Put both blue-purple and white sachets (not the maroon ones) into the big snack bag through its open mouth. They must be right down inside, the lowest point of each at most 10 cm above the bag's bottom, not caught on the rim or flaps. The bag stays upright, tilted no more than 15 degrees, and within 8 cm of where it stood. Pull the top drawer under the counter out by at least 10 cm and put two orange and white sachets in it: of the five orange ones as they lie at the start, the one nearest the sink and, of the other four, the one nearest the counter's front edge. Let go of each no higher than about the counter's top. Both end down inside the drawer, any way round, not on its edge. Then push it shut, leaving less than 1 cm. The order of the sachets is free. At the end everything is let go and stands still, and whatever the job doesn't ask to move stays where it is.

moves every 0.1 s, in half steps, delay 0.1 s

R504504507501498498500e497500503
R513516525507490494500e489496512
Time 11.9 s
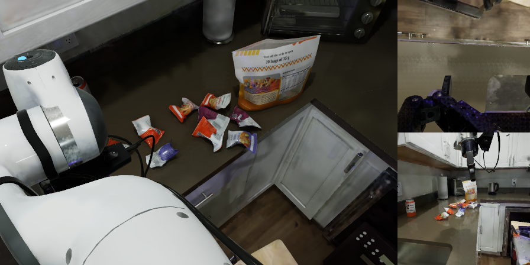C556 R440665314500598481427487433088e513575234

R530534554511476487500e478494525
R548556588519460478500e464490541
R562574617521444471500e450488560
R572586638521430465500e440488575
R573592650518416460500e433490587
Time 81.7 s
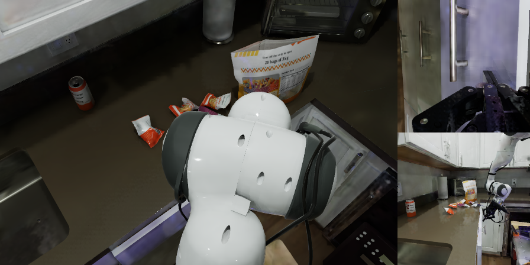C556 R511747355444579526449442564000e515590298

R471492544512500507500
R475490538512500505500
R475490536509502504500
R474490539509502504500
R474490539509502504500
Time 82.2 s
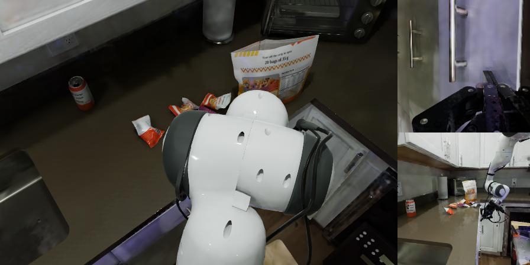C556 R508747358442577527450440563000e515591299

R476490534509502504500
R482490530509502504500
R486490523509502502500
R490490517509502502500
R490490517509502502500
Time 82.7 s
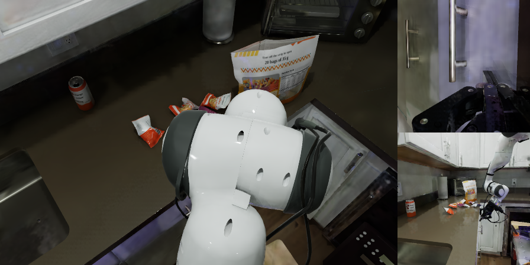C556 R507747359442577527450440562000e515592300

R490490517509502502500
R490490517509502502500
R490490517509502502500
R490492517507502502500
R489492513
R490494509
R491494507
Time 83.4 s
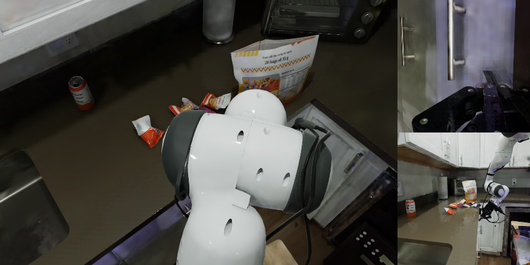C556 R507747361442576530451438561000e515592300

R491494507
R491494507
R491494507
R491494507
R491494507
R491494507
R491494507
R491494507
R491494507
R501476498
R509458489
R528422480
R544390471499500498500
R554368487496506495500
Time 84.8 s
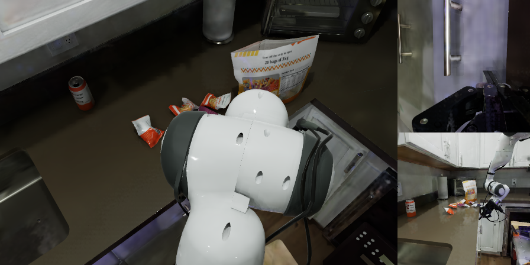C556 R508743362442575532451437560000e515590297

R556356507495512491500
R556358530492516488500
R557368540491518484500
R558378552489520482500
R564388559488522480500
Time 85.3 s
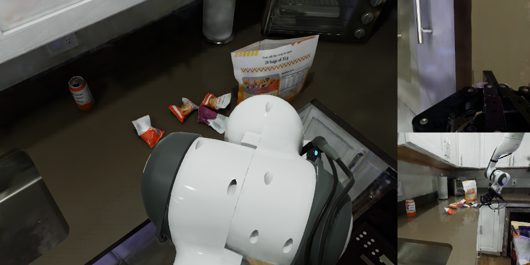C556 R517719370447577536452438562000e512580281

R570394563488522479500
R575398566490522478500
R576398570490524478500
R579398573490524478500
R579398575490524478500
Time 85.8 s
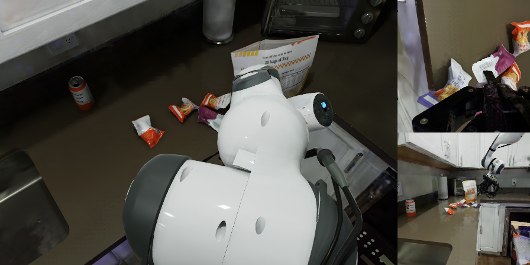C556 R526697385458582539454444569000e509577272

R580400577490524478500
R580400577490526478500
R578400578490524478500
R577406580490524480500
R576412585490524480500
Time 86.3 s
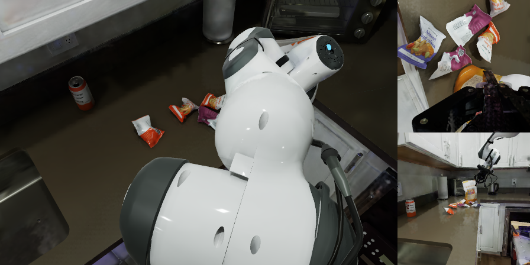C556 R536675400472587541457450576000e509577272

R570426593488524480500
R565438598488522480500
R555456601489522482500
R550468602489520482500
R545484585489518484500
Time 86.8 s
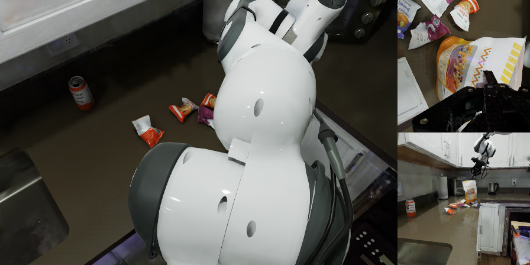C556 R542658417484589542462455581000e510579279

R539494587489518484500
R536498590491518484500
R533500580492516486500
R528504586492516486500
R526508590491516484500
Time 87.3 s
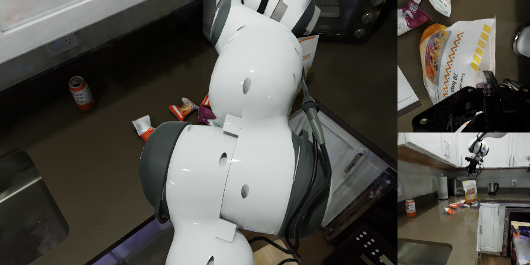C556 R542655432491591541465459584000e510585291

R526508584493516483500
R526510584493516483500
R526510578494516485500
R530510570494516485500
R534508561496514485500
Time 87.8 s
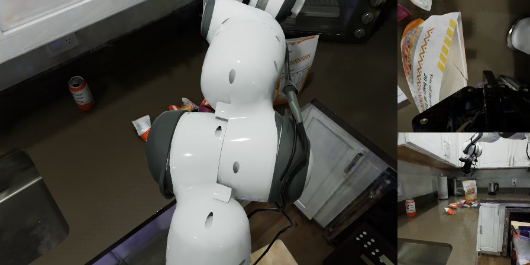C556 R538655445496592539467462586000e510593302

R536508552496514487500
R537508535496512487500
R539508528497512488500
R538508525497512488500
R538506523495512489500
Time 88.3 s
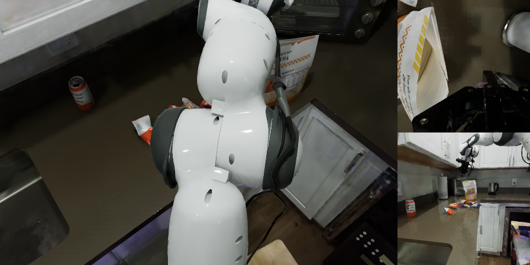C556 R537655453499592539469462587000e510600310

R538506523495512489500
R536508523496512487500
R538508523496512487500
R538510516497510488500
R539508512497510488500
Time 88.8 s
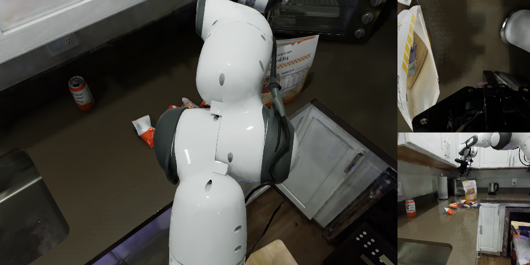C556 R537655456500592538469463588000e510604313

R541508507497510488500
R542508503497510490500
R542508501497510490500
R541508499497510490500
R535508498498508492500
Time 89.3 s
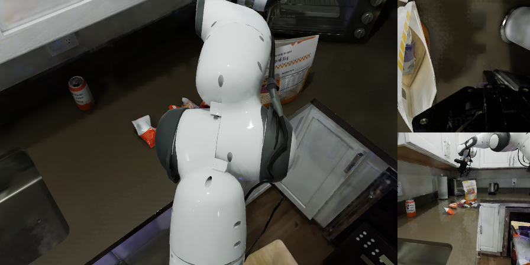C556 R538655457502592538470464588000e510607315

R523506500498506494500
R513502501
R504500501
hold
hold
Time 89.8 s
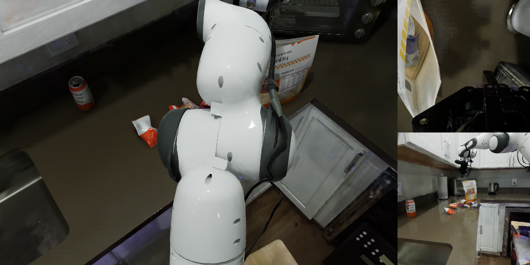C556 R542656457507593537472466590000e510608316

hold
hold
hold
R498502478496502509540
R498506457492506515540
R498508428488510524540
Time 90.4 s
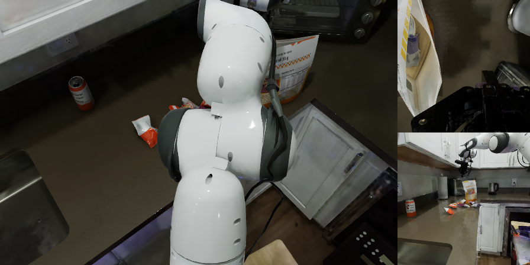C556 R543656457507593536473467590007e511607315

R492508407486512533540
R486508392486512537540
R479506383486512539540
R475508376485512542540
R472510377487514541540
